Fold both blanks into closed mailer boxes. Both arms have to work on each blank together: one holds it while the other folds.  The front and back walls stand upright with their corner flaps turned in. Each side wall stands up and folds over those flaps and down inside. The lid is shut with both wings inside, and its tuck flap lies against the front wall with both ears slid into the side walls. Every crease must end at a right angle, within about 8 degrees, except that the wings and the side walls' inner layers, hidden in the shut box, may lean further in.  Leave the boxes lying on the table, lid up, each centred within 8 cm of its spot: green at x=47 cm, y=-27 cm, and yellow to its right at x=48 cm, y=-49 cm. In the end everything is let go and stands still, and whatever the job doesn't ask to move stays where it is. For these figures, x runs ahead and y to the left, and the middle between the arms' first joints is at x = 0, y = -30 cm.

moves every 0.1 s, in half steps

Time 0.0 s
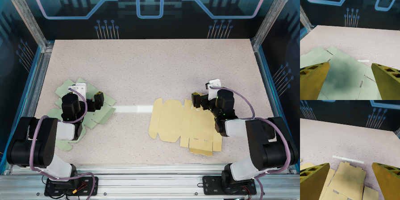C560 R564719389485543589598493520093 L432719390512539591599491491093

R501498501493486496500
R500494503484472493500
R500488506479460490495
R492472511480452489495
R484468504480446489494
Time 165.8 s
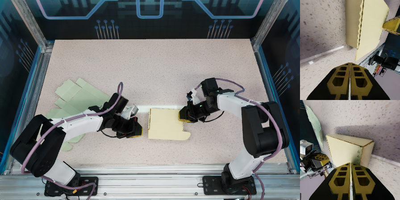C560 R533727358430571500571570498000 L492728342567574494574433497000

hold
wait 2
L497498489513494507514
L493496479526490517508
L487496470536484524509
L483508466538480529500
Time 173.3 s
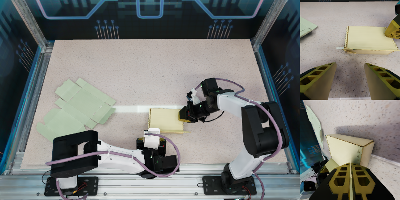C560 R533727358430571500571570498000 L501726337504558581600499496062

L504498490
L504498490
L504498490
L503500491
L500502494
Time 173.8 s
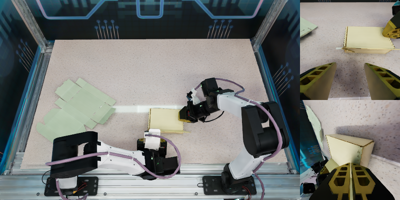C560 R533727358430571500571570498000 L502725336504558582600499495062

L499504499
hold
hold
hold
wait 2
L497502517500502500495
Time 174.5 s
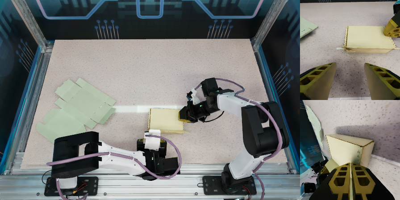C560 R533727358430571500571570498000 L502726336504558582600500495061

L496504530500504500495
L495506540500506500495
L491508541
L493506530
L502502521497506494494
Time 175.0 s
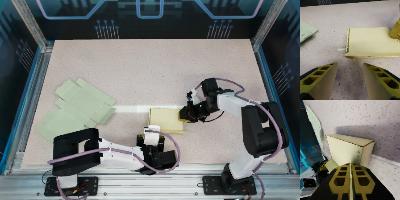C560 R533727358430571500571570498000 L501727341503557582600504494054

L504502518497506494495
L502506521497504494500
L500508523496502493500
L499510518494502494500
L499510516494504494500
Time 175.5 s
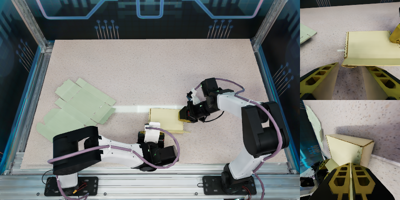C560 R533727358430571500571570498000 L501727345503555583600503494050

L497510511493504496500
L497510509493504496500
L499508504494504494500
L500508503493504493500
L499508501493504493500
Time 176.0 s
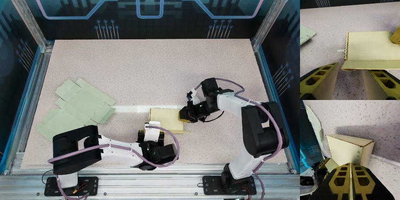C560 R533727358430571500571570498000 L501727346503556583600504493050

L499508501493502493500
L499504501494502494500
L504496501497502494500
L506492500
L504492501
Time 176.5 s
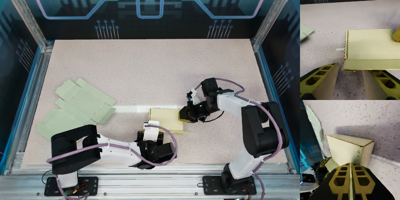C560 R533727358430571500571570498000 L501728346506558581600502492050

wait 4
L494500497500498500500
L491500494500496500500
L489500494500494500495
L486500494500496500495
L484502493
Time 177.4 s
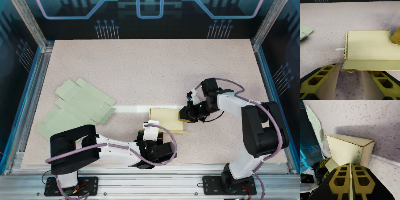C560 R533727358430571500571570498000 L501728346506558581600500493046

L483504492
L487504490
L489506489
L489508486500498503495
L484510485500498503495
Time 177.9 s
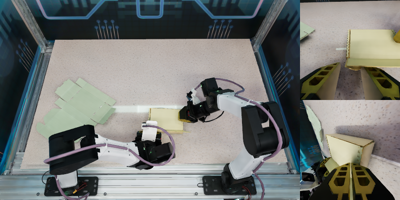C560 R532727358430571500571570498000 L499728345505558581600500493044

L483510483500498503494
L484508482503498503495
L488506480501498501494
L490502482501498501494
L490500487
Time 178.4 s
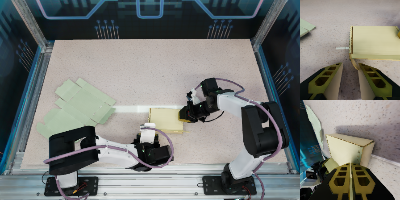C560 R532727358430571500571570498000 L498730344505559581600499494033

L489500489
L490500490
L490500490
L493500490
L493500490
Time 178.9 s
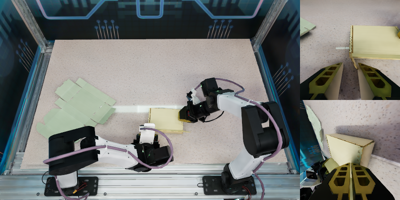C560 R532727358430571500571570498000 L498730343505559580600499494032

L493498493
L491498497
L493496501
L496496501
hold
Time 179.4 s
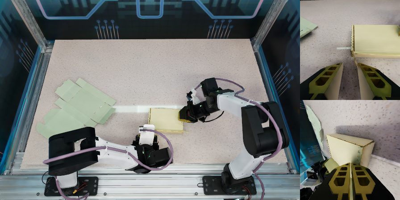C560 R532727358430571500571570498000 L497730342504559581600501495032

hold
hold
hold
L503500500501502499495
L503500500501502499495
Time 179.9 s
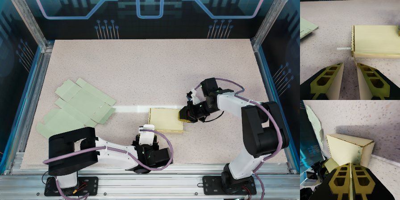C560 R532727358430571500571570498000 L496730342504558581600501495030

L503502500500502500494
L504502499500500500495
L504502499500500500494
L504502499500500500494
L506502500500500500494
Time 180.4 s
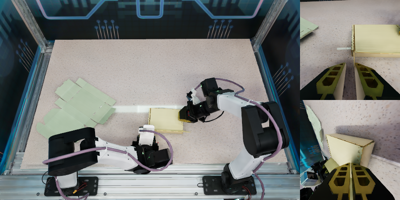C560 R532727358430571500571570498000 L496730342504558581600501495019

L506502500500500500494
L506502500
L506502500
L506502500
L504502501
hold
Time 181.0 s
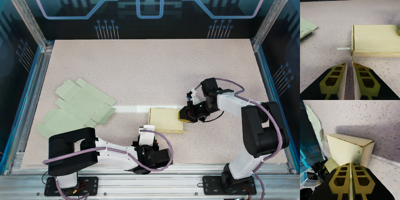C560 R532727358430571500571570498000 L497730342504558581600501494014

hold
hold
hold
hold
hold
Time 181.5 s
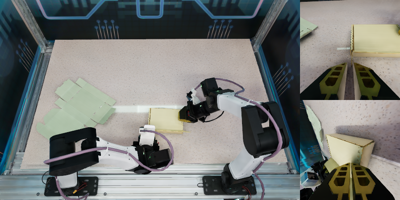C560 R532727358430571500571570498000 L497730342504558581600501494014

L500498492500500500510
L498496484500500500510
L497488460500500500518
L492480442500500500513
L498478442500498500516
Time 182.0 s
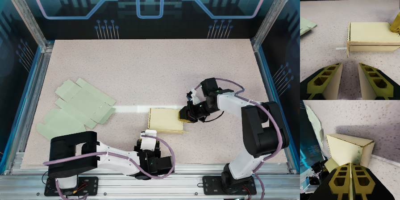C560 R532727358430571500571570498000 L499729337506558581600500493035

L500478452500496500510
L524480479501490499515
L542488494500486500510
L551496502499486501505
L552498504499486501511
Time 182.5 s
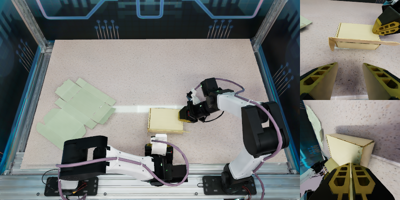C560 R532727358430571500571570498000 L511726331506558581600494497057

L552498504500486503511
L551500502500486503506
L551500502500486503510
L551500502499486504510
L547498501499488504506
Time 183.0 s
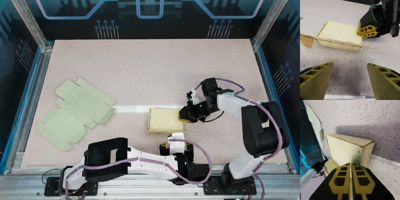C560 R532727358430571500571570498000 L528725332504558582599487505074

L533508518500488506511
L513518532500490508510
L505524541499490510505
L499524544499490510500
L498518542499492507500
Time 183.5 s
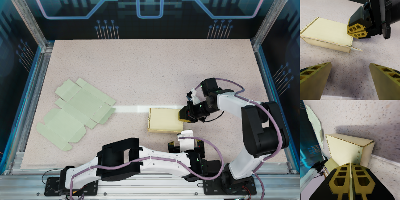C560 R532727358430571500571570498000 L535727335501558582598485510084

L490514535499494510500
L488512530499498510500
L488512530499500510500
L488512530499500510500
L489514528499500507500
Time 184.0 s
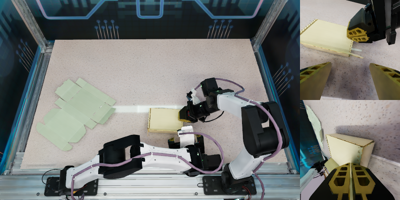C560 R532727358430571500571570498000 L535727339499558582598486511084

L490514527499500507500
L489516526499500507500
L487516521499500507500
L487516519499500507500
L486516514499500507500
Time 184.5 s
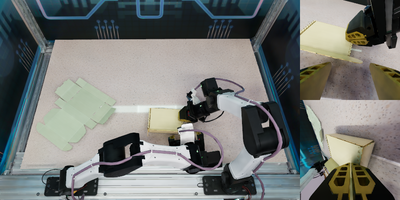C560 R532727358430571500571570498000 L536727341499557582598485511084

L485516513499500507500
L485518513499500507500
L485516513499500507500
L486514511497498506500
L490508507
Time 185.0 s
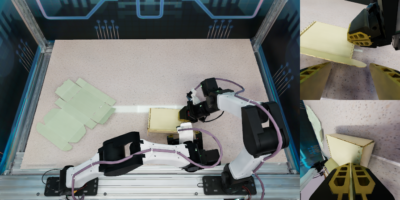C560 R532727358430571500571570498000 L534728343498557582599487511084

L496506501
L499506496
L499506496
L500504497
L500504497
L501504496
L501504496
L500504497
L500504497
L500502497
hold
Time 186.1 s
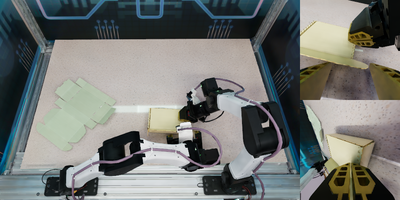C560 R532727358430571500571570498000 L534728343497558581599488512084

hold
L494500497
L490500496500500503500
L489500497
L491494497
L493492496
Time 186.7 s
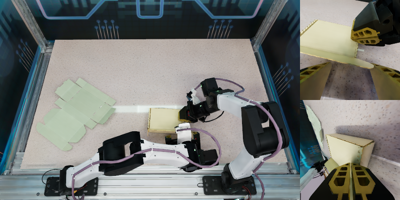C560 R532727358430571500571570498000 L532730343496558581599490512084

L496490496501504499500
L497488494501506501500
L494488494501510504500
L496480493501512504500
L494478492503512503500
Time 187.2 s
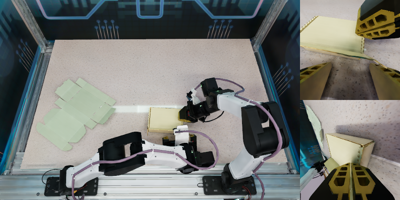C560 R532727358430571500571570498000 L529734343495559581599496509084

L501466490503514497500
L510456490503514494500
L513452490503516491500
L514456489504516493500
L511458489503514494500
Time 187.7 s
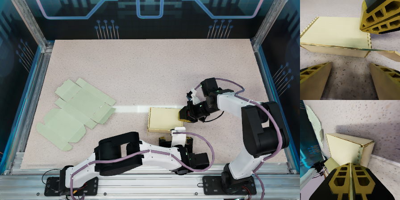C560 R532727358430571500571570498000 L526736342496558581600503502084

L514458491501514493500
L513458493501514493500
L510458493501514493500
L511458491503510491500
L513460493501508490500
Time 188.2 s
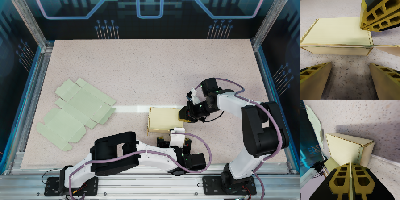C560 R532727358430571500571570498000 L524736341499559581600506497084

L513460493503506489500
L511462491503504489500
L513462493503504489500
L515460493503504489500
L527460493501504490500
L538458493501504490500
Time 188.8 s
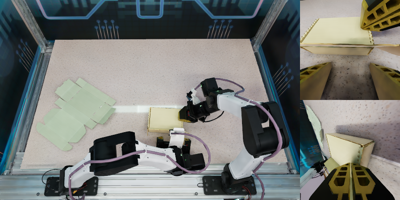C560 R532727358430571500571570498000 L524735341500559581600505496084

L548456494503504489500
L545460494501504490500
L535474493
L525486491
L527490490
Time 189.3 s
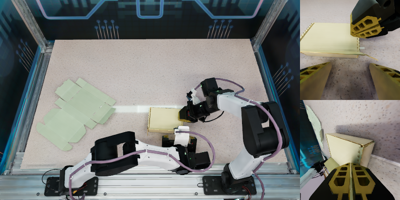C560 R532727358430571500571570498000 L530732342503558581600500496084

L530488490
L530484490
L525484491
L518484493501502499495
L514486491501502499495
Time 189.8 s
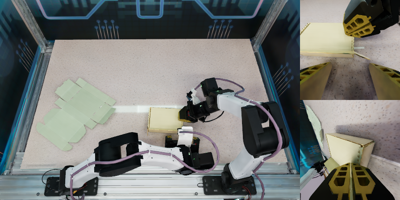C560 R532727358430571500571570498000 L533732341503558581600501495081

L513486493501502499494
L513486493501502499494
L513486493501502499494
L511486494501502499494
L507490496501500499494
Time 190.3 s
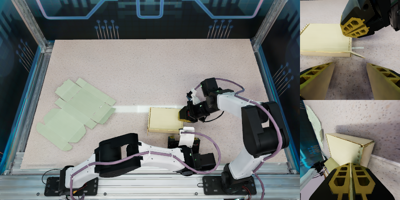C560 R532727358430571500571570498000 L534731340505558581600500494070

L501496499501500501494
L499498501501500501494
L499500501501500501494
hold
hold
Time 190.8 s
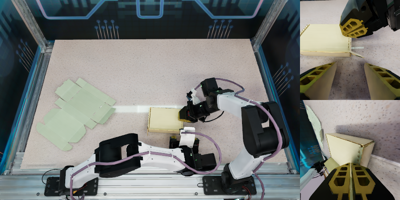C560 R532727358430571500571570498000 L534730340504558581600501494062

hold
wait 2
L499498501501498499495
L499498501501500499495
L499498501501500499494
L499498501500500500494
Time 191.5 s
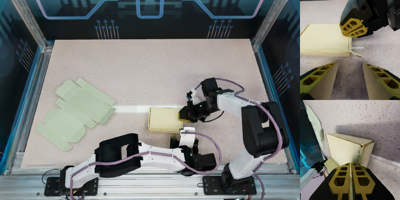C560 R532727358430571500571570498000 L534730340504558581600501494055

L499498501501500499494
L499498501501500499494
L499498501500500500494
L499500501500500500494
L499500501500498500494
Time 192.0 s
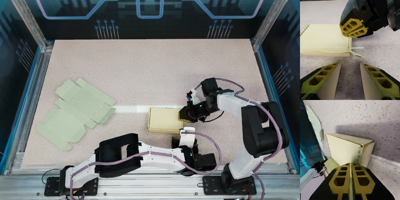C560 R532727358430571500571570498000 L534730340504558581600501494043

L499500501501498499494
L499500501500500500495
hold
hold
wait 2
L500500500500500500495
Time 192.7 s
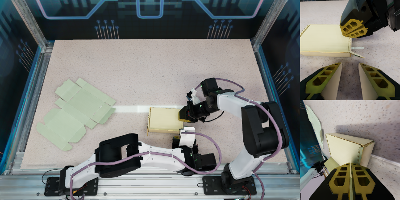C560 R532727358430571500571570498000 L534730340504558582600501494036

L500500500500500500495
L500500500500500500495
hold
hold
hold
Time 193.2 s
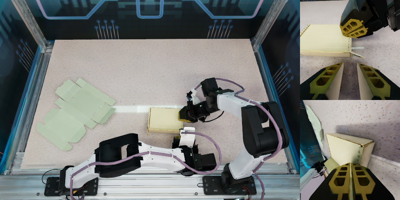C560 R532727358430571500571570498000 L534730340504558582600501494031

hold
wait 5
L503502500500494497523
L506502497499488493523
L504500501500482489535
L504496507498480487523
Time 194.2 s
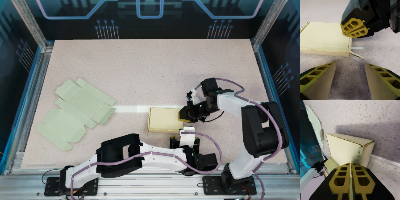C560 R532727358430571500571570498000 L535731340503558581600497499069

L496494510500480489521
L492494514501480490510
L489494517500480492505
L490496516500486494500
L489496520500490497500
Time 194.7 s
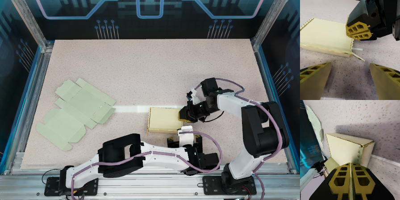C560 R532727358430571500571570498000 L534730340500558581599490507084

L486496523500492500500
L487496519500494500500
L490496516
L492496511
L493496510
L492496509
L493496510
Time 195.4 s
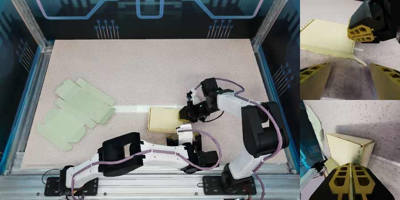C560 R532727358430571500571570498000 L534730342499558581599490509084

L492496509
L493496507
L496496501
L499494499
L499494499
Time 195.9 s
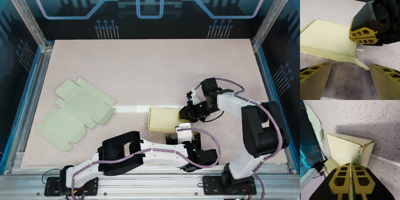C560 R532727358430571500571570498000 L533730343498558581599490510084

L499494499
L499494499
L501496499
L501494499
L501496499
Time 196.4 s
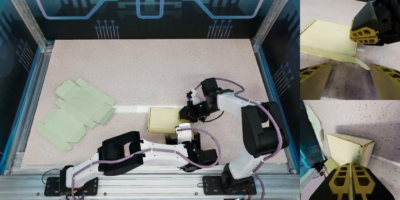C560 R532727358430571500571570498000 L532730343497558581599491510084

L503494500
L503494500
L499494499
L491494497
L489494497
L490494499
L496496499501502499500
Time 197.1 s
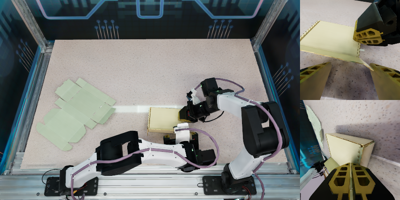C560 R532727358430571500571570498000 L530730343496558581599492510084

L497498497500504500500
L499500496501508501500
L500500494501510501500
L503498494501514501500
L506498494501514501500
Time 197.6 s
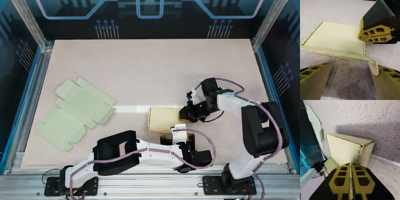C560 R532727358430571500571570498000 L527731342496559581600496508084

L507496496501516501500
L510496496503516500500
L508496497501516501500
L511496497501516501500
L513496498500516500500
